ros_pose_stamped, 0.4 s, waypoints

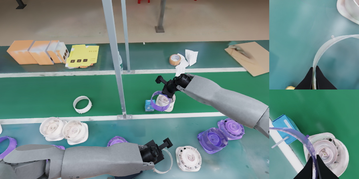R 647 -123 185, 29 31 -90, 84 -53 9, 6. L 316 -57 96, 30 -32 -90, -86 -50 -12, 5. Base. Head 0 55. Camera 162 61 907, 58 1 -82, 0 -100 0
right_pose: {position: {x: 0.6466, y: -0.1230, z: 0.1853}, orientation: {x: -0.848, y: -0.482, z: -0.209, w: 0.064}}
right_gripper: {position: 0.0058}
left_pose: {position: {x: 0.3159, y: -0.0572, z: 0.0962}, orientation: {x: 0.837, y: -0.498, z: 0.218, w: 0.061}}
left_gripper: {position: 0.0047}
base: {forward: 0.0000, left: 0.0000, turn_left: 0.000}
head: {pan: 0.000, tilt: 0.962}

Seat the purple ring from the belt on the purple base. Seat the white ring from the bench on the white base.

right_pose: {position: {x: 0.6349, y: -0.1789, z: 0.1896}, orientation: {x: -0.859, y: -0.461, z: -0.215, w: 0.057}}
right_gripper: {position: 0.0000}
left_pose: {position: {x: 0.3160, y: -0.0573, z: 0.0963}, orientation: {x: 0.837, y: -0.499, z: 0.218, w: 0.061}}
left_gripper: {position: 0.0000}
